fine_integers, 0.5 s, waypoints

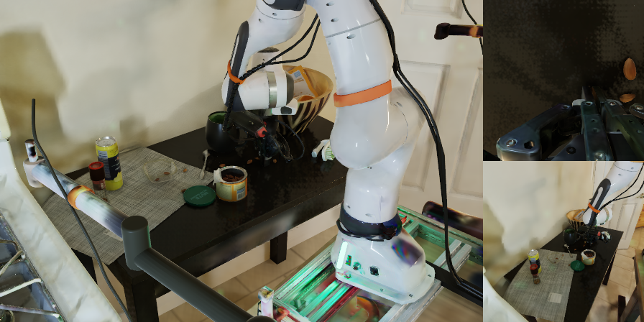R 454 -182 13, 0 0 -100, 99 -17 0, 6. Camera -450 852 845, 59 -61 -52, -72 -69 0
45409,-18209,1332,-23970,-20272,64,618

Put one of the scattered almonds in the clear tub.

48812,-12552,8635,-22482,-21822,93,37
